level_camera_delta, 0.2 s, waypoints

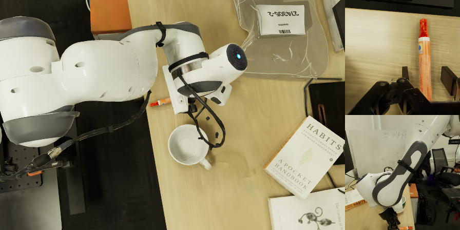R 7 1128 243, -44 89 -11, -26 -1 97, 48. Camera 1147, 0 99 17, 100 0 0

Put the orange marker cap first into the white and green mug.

R499502501499503496501
